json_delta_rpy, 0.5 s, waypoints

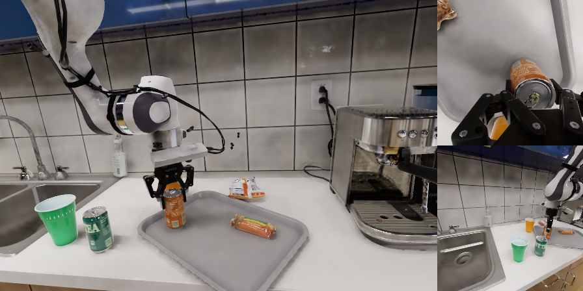R 552 -68 79, 0 0 -100, -69 73 0, 59. Camera 0 -347 395, 94 23 -26, 22 -97 -7

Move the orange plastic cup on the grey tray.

{"arm": {"position": {"x": -1.8, "y": -0.1, "z": 23.3}, "rotation": {"roll": 0.1, "pitch": 0.4, "yaw": 0.0}, "grip": 0.89}}
